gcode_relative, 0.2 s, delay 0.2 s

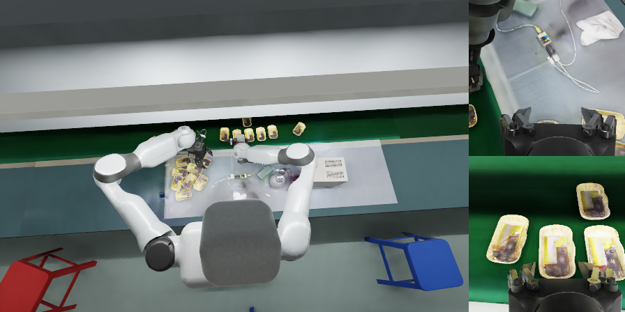R 621 -79 9, 57 4 -82, 6 -100 -1, 72. L 439 102 144, -15 -32 -94, -90 45 0, 83. Camera 53 -32 1374, 32 -1 -95, -6 -100 -1

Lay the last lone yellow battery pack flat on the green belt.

T1 G91 G1 X-1.9 Y0.6 Z17.2 A0.0 B0.0 C0.0 S73.4
T2 G91 G1 X0.0 Y0.0 Z0.0 A0.0 B0.0 C0.0 S82.3
